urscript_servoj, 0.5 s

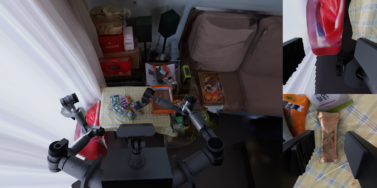R joints 8 77 33 -59 48 82 28, 460 -25 40, 17 12 -98, 55 -84 -1, 42. L joints 0 93 -116 -106 41 148 25, 354 443 148, 2 0 -100, -2 -100 -1, 72. Camera -88 -15 1307, 48 -2 -88, -4 -100 0
servoj([0.1387, 1.3403, 0.5798, -1.0238, 0.8444, 1.4308, 0.4880]) # right
rq_move(105) # right
servoj([-0.0064, 1.6216, -2.0176, -1.8499, 0.7070, 2.5783, 0.4450]) # left
rq_move(1) # left

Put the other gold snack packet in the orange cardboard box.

servoj([0.1085, 1.3640, 0.5803, -0.9529, 0.8280, 1.3654, 0.4517]) # right
